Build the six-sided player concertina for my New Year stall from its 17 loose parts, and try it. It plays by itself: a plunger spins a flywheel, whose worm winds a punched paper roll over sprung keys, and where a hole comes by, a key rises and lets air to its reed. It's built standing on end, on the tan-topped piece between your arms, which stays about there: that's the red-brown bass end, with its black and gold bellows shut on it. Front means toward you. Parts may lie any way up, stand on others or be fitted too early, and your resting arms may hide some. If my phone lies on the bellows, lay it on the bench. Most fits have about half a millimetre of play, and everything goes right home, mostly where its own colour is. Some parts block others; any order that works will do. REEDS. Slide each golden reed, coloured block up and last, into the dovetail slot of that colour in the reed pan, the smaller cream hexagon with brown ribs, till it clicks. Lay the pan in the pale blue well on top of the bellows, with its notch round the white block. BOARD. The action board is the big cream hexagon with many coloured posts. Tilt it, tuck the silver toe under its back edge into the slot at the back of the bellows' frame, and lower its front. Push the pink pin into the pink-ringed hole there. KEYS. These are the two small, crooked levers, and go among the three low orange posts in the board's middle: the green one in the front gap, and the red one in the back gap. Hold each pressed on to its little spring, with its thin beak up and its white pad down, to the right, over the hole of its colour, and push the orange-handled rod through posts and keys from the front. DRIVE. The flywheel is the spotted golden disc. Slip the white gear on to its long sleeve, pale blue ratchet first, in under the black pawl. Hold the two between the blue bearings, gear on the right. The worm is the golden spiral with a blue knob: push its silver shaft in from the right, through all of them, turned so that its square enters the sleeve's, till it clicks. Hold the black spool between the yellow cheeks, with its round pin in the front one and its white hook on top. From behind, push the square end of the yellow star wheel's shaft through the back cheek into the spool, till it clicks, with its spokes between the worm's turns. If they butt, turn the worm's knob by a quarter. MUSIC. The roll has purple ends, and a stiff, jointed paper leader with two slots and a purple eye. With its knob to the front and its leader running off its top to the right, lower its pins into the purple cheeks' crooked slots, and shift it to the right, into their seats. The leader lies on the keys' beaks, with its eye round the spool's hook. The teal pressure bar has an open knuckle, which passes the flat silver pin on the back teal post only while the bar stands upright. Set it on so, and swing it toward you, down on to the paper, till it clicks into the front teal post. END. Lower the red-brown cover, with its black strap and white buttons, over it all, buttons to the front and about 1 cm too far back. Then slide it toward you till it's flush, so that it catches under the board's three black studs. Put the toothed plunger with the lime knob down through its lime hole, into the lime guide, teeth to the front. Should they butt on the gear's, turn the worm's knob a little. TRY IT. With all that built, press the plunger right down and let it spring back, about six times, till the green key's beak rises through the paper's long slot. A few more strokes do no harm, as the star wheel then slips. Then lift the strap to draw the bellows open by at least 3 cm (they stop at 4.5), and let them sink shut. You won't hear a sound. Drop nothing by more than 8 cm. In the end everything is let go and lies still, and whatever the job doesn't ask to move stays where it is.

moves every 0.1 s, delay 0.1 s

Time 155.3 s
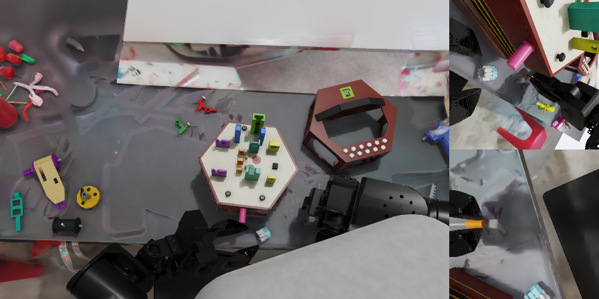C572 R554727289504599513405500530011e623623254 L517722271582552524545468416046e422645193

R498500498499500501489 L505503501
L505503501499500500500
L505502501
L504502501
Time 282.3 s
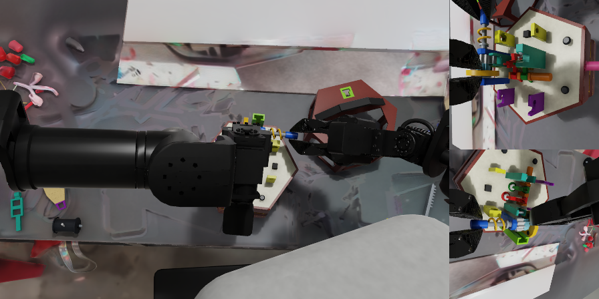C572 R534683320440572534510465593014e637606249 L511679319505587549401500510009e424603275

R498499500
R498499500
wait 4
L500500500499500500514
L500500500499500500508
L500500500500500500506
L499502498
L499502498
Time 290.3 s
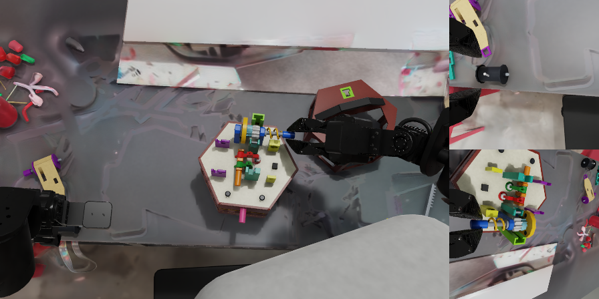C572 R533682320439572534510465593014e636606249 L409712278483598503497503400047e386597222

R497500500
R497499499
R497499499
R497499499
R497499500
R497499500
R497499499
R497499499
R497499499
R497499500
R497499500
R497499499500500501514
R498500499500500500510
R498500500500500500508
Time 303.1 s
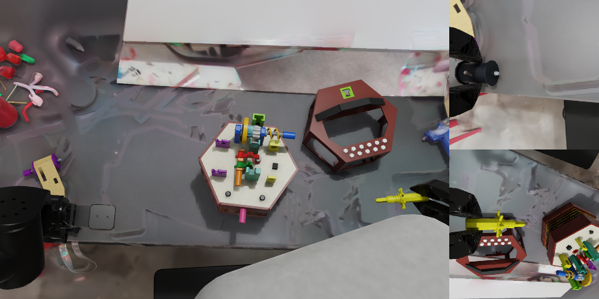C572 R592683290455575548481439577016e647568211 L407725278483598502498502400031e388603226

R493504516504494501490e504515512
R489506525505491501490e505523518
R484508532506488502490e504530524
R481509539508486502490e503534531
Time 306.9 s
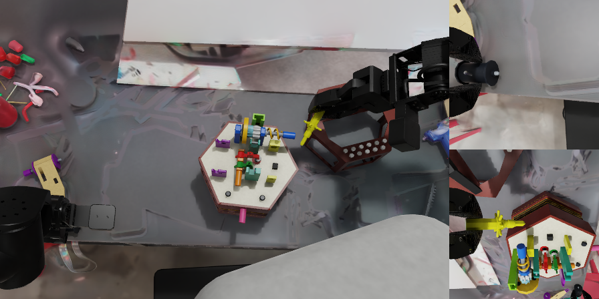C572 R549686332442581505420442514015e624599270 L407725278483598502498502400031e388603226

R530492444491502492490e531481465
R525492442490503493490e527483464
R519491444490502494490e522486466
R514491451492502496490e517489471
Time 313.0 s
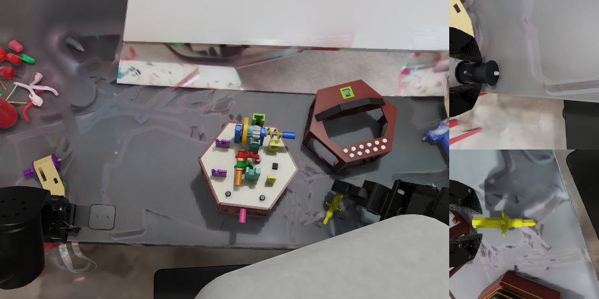C572 R568721300474589538413461530030e640605243 L407725278483598502498502400031e388603226

R498499491507503497469
R495502491501500500466
R499500498500500500475
R500499500500500500485
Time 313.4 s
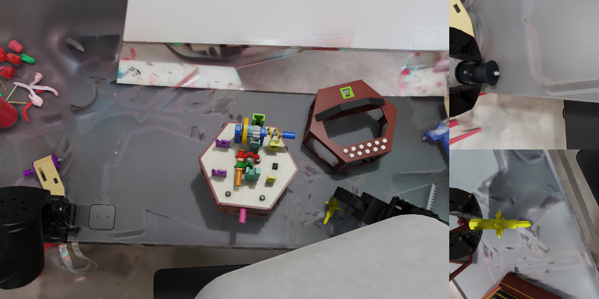C572 R569721298478586547413462530016e640607241 L407725278483598502498502400031e388603226

R500499500500500500485
R499499500500500500485
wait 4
R500494500
R500488500
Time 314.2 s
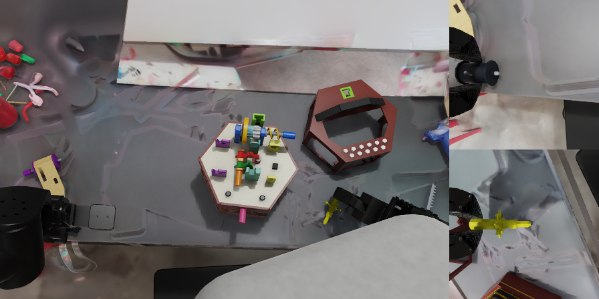C572 R568720298478586546413462530016e640607240 L407725278483598502498502400031e388603226

R501485502
R500486503
R500492502
R500497501
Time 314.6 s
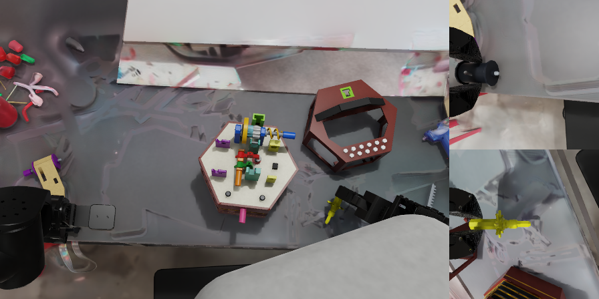C572 R568716298478586546413462530016e641604239 L407725278483598502498502400031e388603226

hold
hold
R501499502500499500490e501498500
R500499503500496501490e501495501
R501498506499494502490e502491502
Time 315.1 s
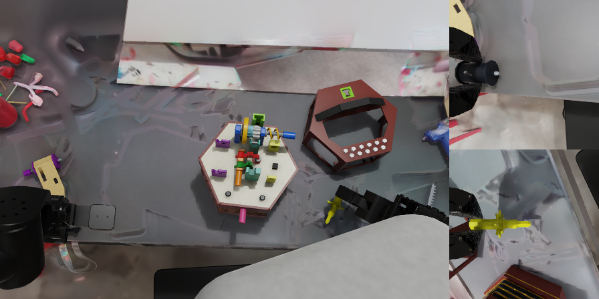C572 R568715298477586546412461529016e642603239 L407725278483598502498502400031e388603226

R503497507498492502490e503488503
R504493510498490502490e503485503
R505489509497489504490e504483503
R506485508496490506490e504482501
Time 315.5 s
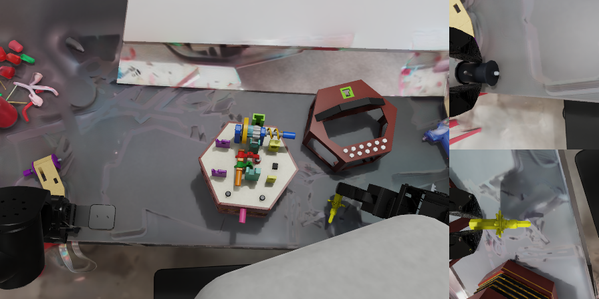C572 R567713299467587538411459518016e643599240 L407725278483598502498502400031e388603226

R507480506495491507490e504482500
R505475504495492508490e504482498
R504470503495493509490e503484497
R502467501495494510490e503486496
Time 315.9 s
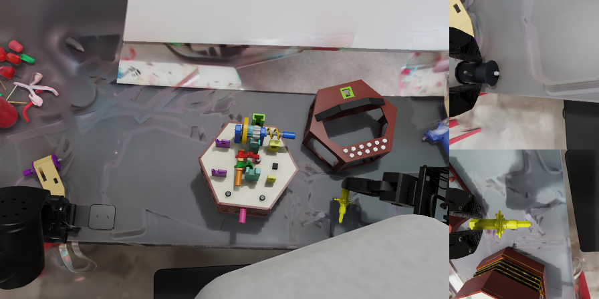C572 R568705299453585524414450510015e644592240 L407725278483598502498502400031e388603226

R501467500496495510490e503488495
R501470500497497509490e502491495
R501477500497498507490e502493496
R501486500499499504490e501496498
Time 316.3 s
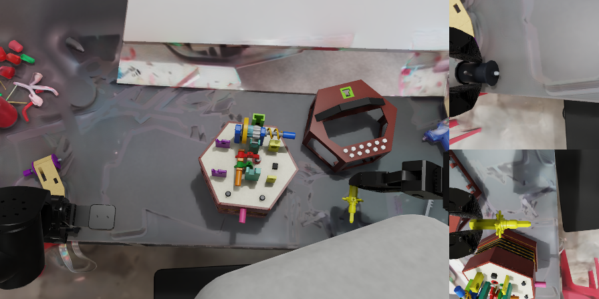C572 R567693297441579515421439507016e645587239 L407725278483598502498502400031e388603226

R501494501e501498499
hold
hold
hold
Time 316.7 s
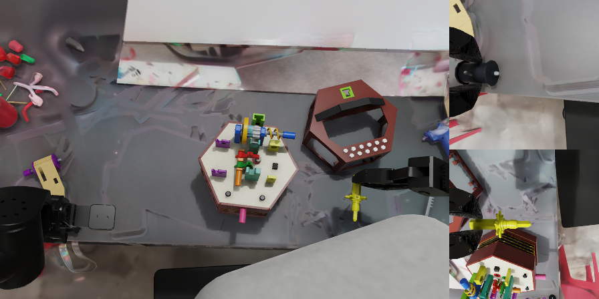C572 R568690298439578514422438507016e645586238 L407725278483598502498502400031e388603226

hold
R500501502e499500504
R502503511499499499490e497501513
R505506524499499497490e493503525
R504507538500498497490e488505535
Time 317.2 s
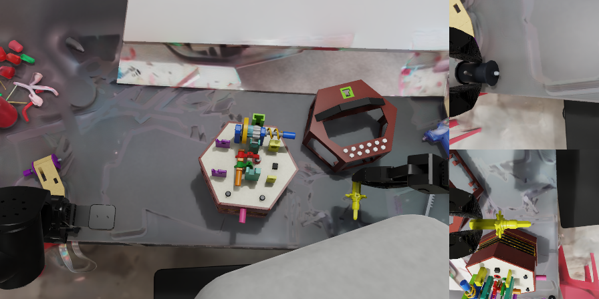C572 R568691300439578513422438507016e644587242 L407725278483598502498502400031e388603226

R499507546500498497490e483507542
R489505554501498498490e477510547
R479503557501498500490e470513549
R467500557500499502490e465517548
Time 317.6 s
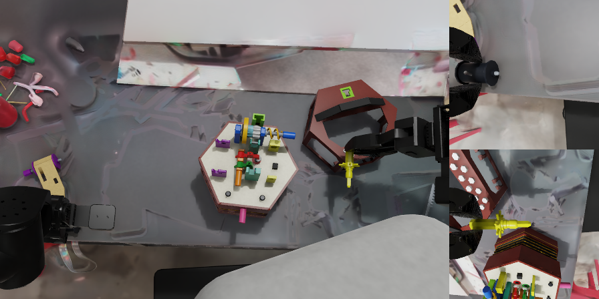C572 R565693318442580511420441505016e636590258 L407725278483598502498502400031e388603226

R457497554500500504490e461519545
R450495548500500507490e458520539
R447495539499500508490e458521533
R448495530498501508490e460520526
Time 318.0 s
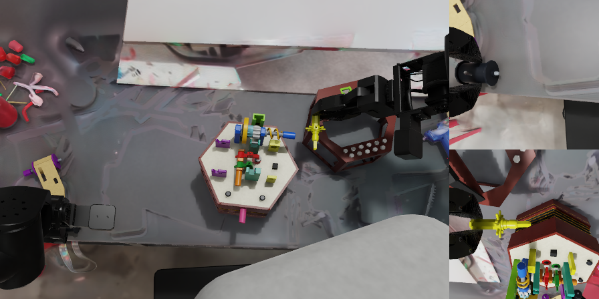C572 R547692338436576510424435504016e620597274 L407725278483598502498502400031e388603226

R453494522498502508490e465517519
R465495515498502507490e474513513
R478498508498501504490e483508508
R491500504e492504503
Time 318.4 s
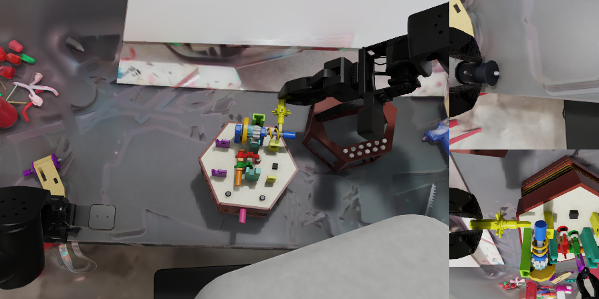C572 R530689345429570508430429507016e608602281 L407725278483598502498502400031e388603226

R498500502
hold
hold
hold
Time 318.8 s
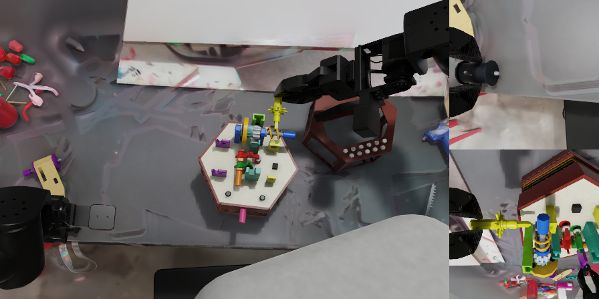C572 R529689345429570508431428508016e606603281 L407725278483598502498502400031e388603226

hold
R499500499
R500500498
R499500495
R500500494
R499499493
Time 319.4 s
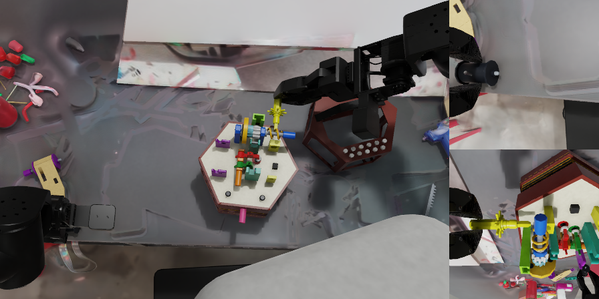C572 R529690344429570508431428508016e607603281 L407725278483598502498502400031e388603226

R499499494
R499500495
R499500495
R500499495
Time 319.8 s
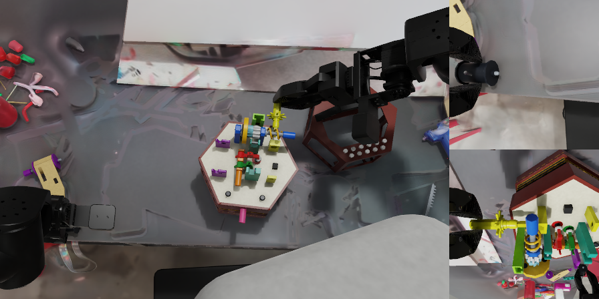C572 R528690342429570508431428508016e609604279 L407725278483598502498502400031e388603226

R500499496
R500500496
R499499495
R500499495
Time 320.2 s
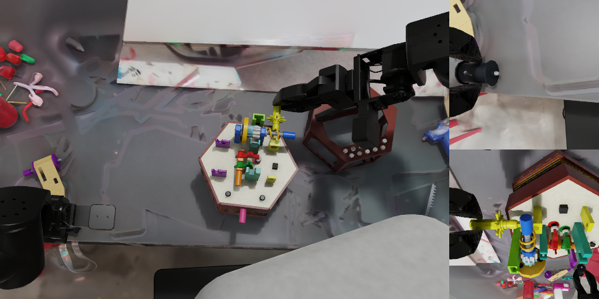C572 R528690340429570508431428508016e611604278 L407725278483598502498502400031e388603226

R500499496
R500500497
R499500497
R499500497
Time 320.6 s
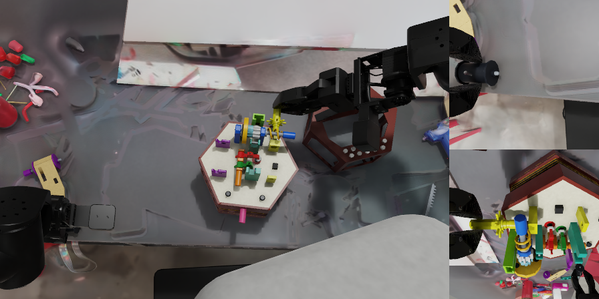C572 R528690338429570508431428508016e613604277 L407725278483598502498502400031e388603226

R500499496
R500499496
R500499496
R500500498
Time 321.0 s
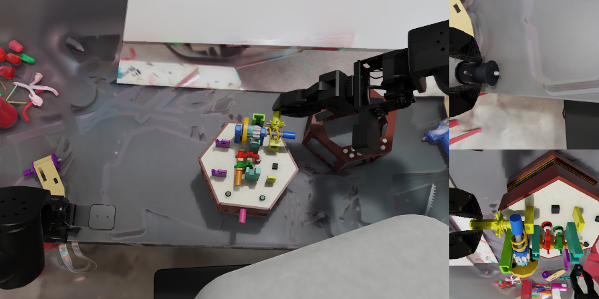C572 R528689337429570508431428508016e614604277 L407725278483598502498502400031e388603226

R500500499
hold
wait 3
L504487500500501499490
L506473500500503498490
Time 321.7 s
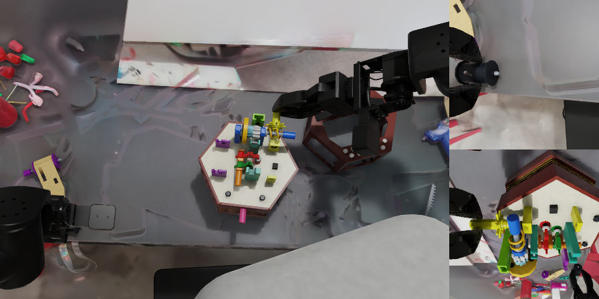C572 R528690337429570508431428508016e614604276 L408725277483599501497501400031e388602226

L520461508501509495490
L532456514501513492490
L540454516501516490490
L538454517502516491490
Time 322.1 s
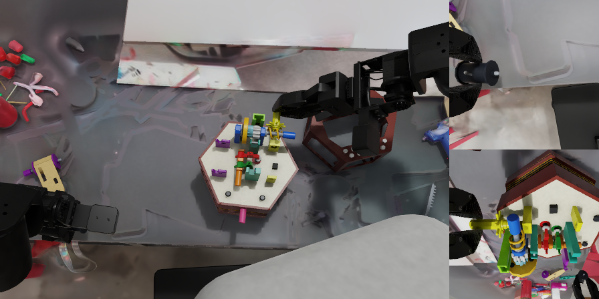C572 R528689337429570508431428508016e614604276 L418712278493600501483499401031e385596222

L538455516502516492490
L538455516502517493490
L539455516503518494490
L540456516503518495490
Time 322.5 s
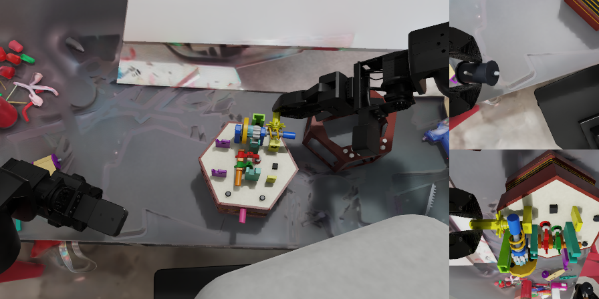C572 R528689337429570508431428508016e614604276 L434695283504600501460503408031e385592222

L543458515503518495490
L546459516503519496490
L541468514503517497490
L537477513503514498490
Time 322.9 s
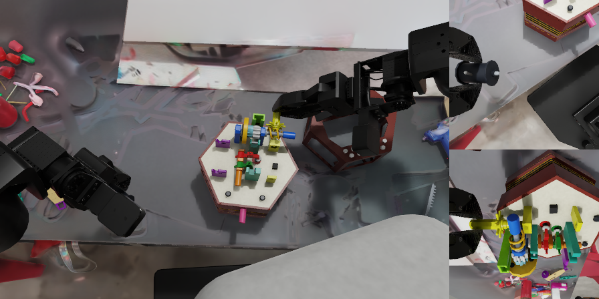C572 R528689337429570508431428508016e614604276 L451680287510599501438507422031e386592227

L534482511502512498490
L522487509502508499490
L522491510502508500490e509513516
L529493510503510500490e514518522
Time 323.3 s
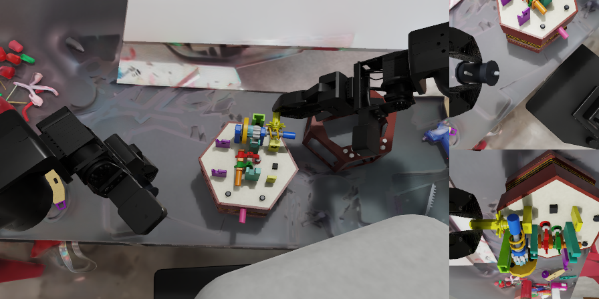C572 R528689337429570508431428508016e614604276 L462675290512599501427509433031e389595236

L538493511503512499490
L522495508502507500490
L522495510503508500490
L528496511503510501490
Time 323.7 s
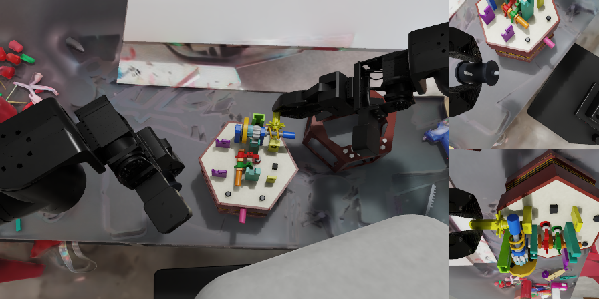C572 R528689337429570508431428508016e614604276 L474673293512599501418510444031e394601245

L537497511503512501490
L522498508502507500490
L522498508503508501490
L528498510504510502490
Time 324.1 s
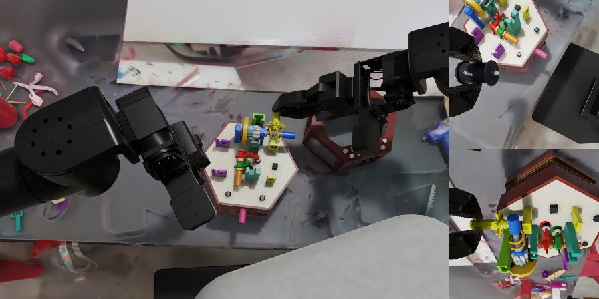C572 R528689337429570508431428508016e614604276 L484673296511599502411510456031e402605255

L537497510504513501490
L535498511504512502490
L535499512504512503490
L535499510504512503490e533493527
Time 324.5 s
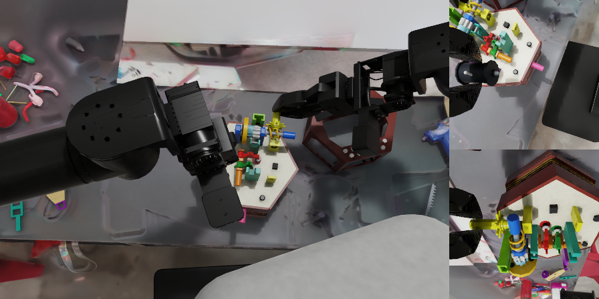C572 R528689337429570508431428508016e614604276 L498672300508600504404509472031e412607265

L535499511505512503490e534489526
L535499511505512504490
L534499511505511504490
L531503511506511504490
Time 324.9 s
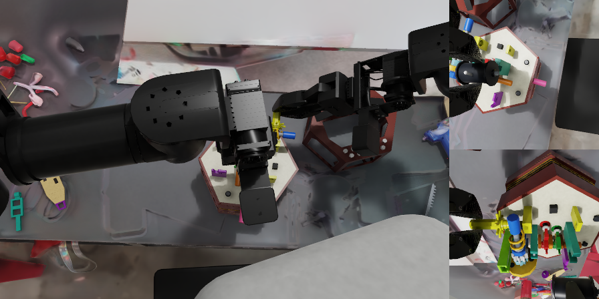C572 R528689337429570508431428508016e614604276 L512673303504600508401505489031e426605275

L526507510505510503490
L521508507504509503490e525490511
L515505507504506503490e519488509
L509507506503505502490
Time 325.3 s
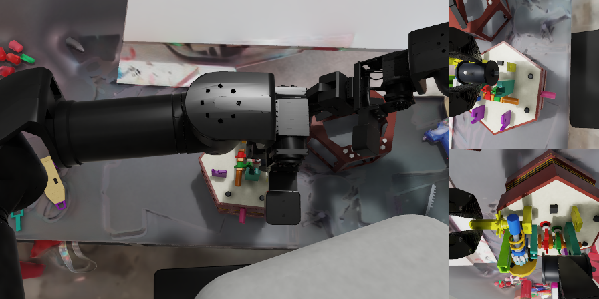C572 R528689337429570508431428508016e614604276 L522676306501599514400501503031e437603280

L505509505502503501490
L502508505502502501490
L503507503
L502506502501501500490
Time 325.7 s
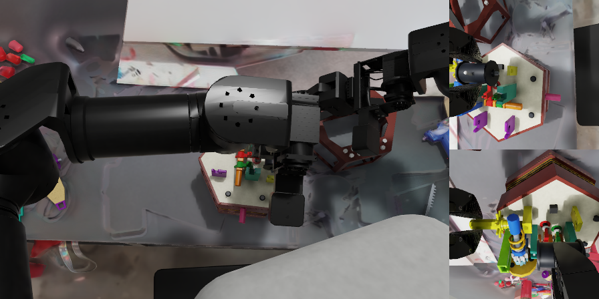C572 R528689337429570508431428508016e614604276 L524679307500599516400498508031e441602282

L502505503501501500490
L502504503502501501490e504496502
L502504503e504495502
L502503504502501500490
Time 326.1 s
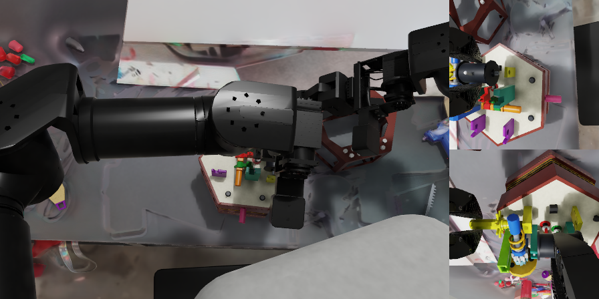C572 R528689337429570508431428508016e614604276 L525682307499599517401497510031e442603282

L500501504
L499499504
L500498503
L500498503
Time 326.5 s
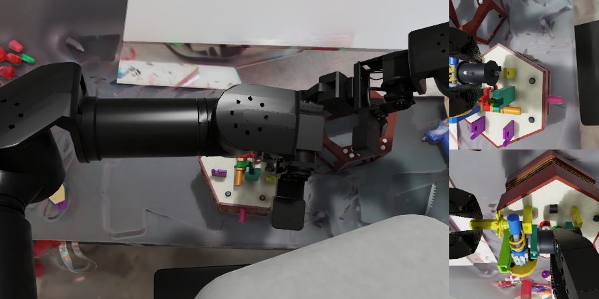C572 R528689337429570508431428508016e614604276 L526683307499598517401497511031e443602282

L500498503
L500498503
L500499503
L500499502
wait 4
L501503500
L501507499500501501490
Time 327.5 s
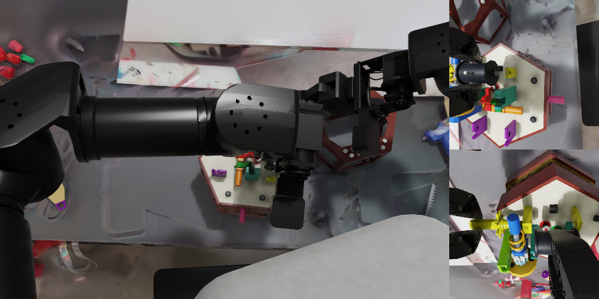C572 R528689337429570508431428508016e614604276 L526682308499598518401497511031e443602282

L500506499
L500507498
L500507499
L500508499
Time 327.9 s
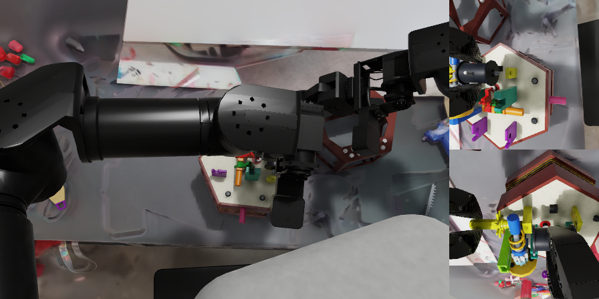C572 R528689337429570508431428508016e614604276 L526684308499598519401497511031e443602282

L500508500
L500508500
L500507500
L500506500
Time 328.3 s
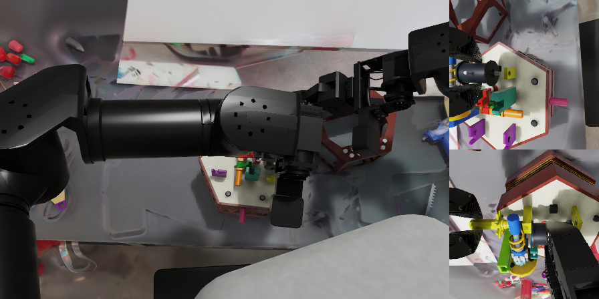C572 R528689337429570508431428508016e614604276 L526686309499598518401497511031e444603282

L500504500
L500502500
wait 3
L499502500
L499502500
L499503500
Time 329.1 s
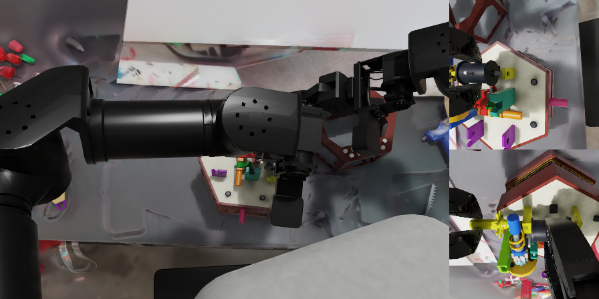C572 R528689337429570508431428508016e614604276 L526687309499598518401497512031e444604282

L499504500
L500504500
L500504500
L500504500
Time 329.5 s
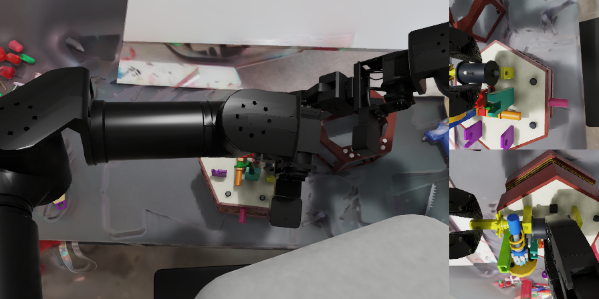C572 R528689337429570508431428508016e614604276 L526689309499598518401496512031e444604282

L500505500
L500505500
L500504500
L500502500
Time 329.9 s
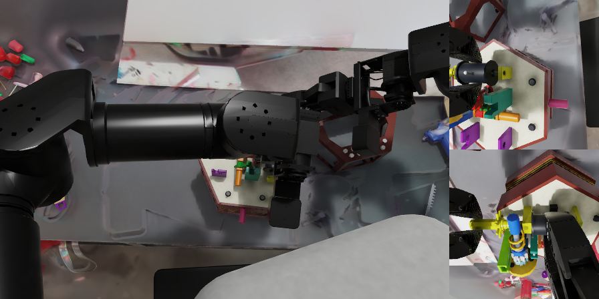C572 R528689337429570508431428508016e614604276 L526691309499598518401496512031e445605282

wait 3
L500500499
hold
L500500497
L500500496
L499500494
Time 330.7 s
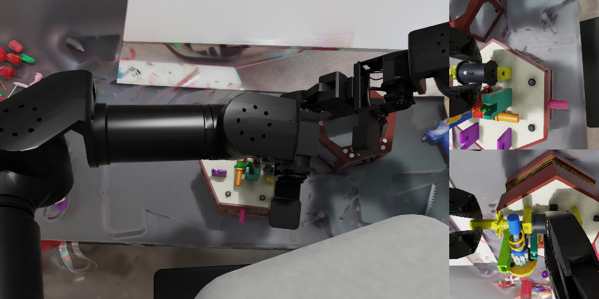C572 R528689337429570508431428508016e614604276 L526691308499598518401496512031e445605282

L498501494
L499501496
L499501497
L499501497
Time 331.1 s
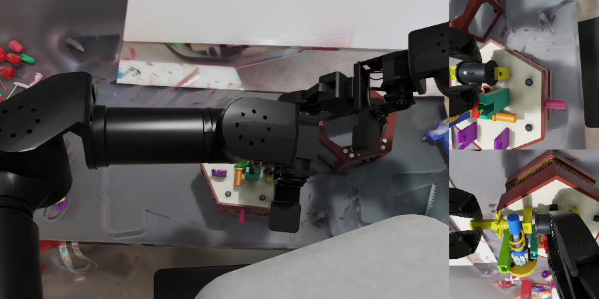C572 R528689337429570508431428508016e614604276 L526691307499598519401497512031e444605281

L499501497
L499501498
L499501498
L500501498
L500500498
L500500498
hold
L500501501
L500501503
L500501504
L500500504
L500500503
L500499502
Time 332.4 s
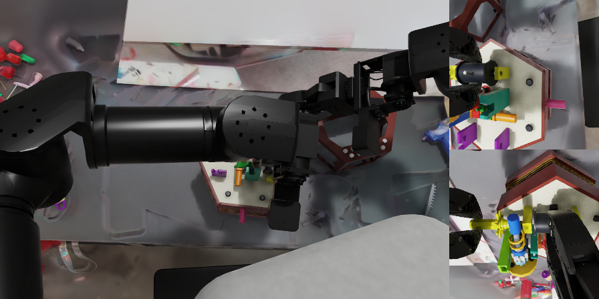C572 R528689337429570508431428508016e614604276 L526691308499598518401497512031e444605281

L500499502
L500499502
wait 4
L501499499
L501499498
L500499496
L500499495
L500500497
hold
